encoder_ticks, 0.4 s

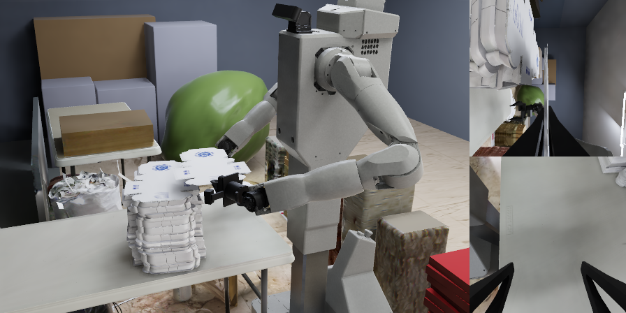R joints 33 -53 9 108 -3 0 50, 268 -264 83, 10 70 -71, 99 -16 -2, 84. L joints 9 67 -38 -105 133 37 22, 489 190 340, 35 -94 -4, 1 -4 100, 5. Camera 969 1695 1009, -32 -88 -34, -94 35 0
2426,1449,2146,3273,2018,2042,2622,84,2152,2809,1616,848,3562,2471,2294,5

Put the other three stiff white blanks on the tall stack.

2426,1449,2146,3273,2018,2042,2622,84,2310,2625,1590,1033,3544,2576,2197,0
